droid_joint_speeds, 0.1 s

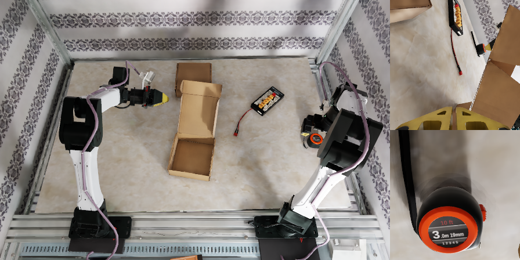R joints -29 111 80 -59 0 -12, 313 -470 58, 0 -1 -100, -29 -96 0, 92. L joints -2 127 85 -15 73 -10, 448 102 115, 7 -96 -26, -39 -27 88, 0. Camera -179 -23 966, 50 1 -87, 0 -100 -2

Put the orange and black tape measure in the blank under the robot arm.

[0.01, 0.03, -0.10, 0.14, -0.01, 0.02, 0.00, 0.00, 0.00, 0.00, 0.00, 0.00, 0.00, 1.00]
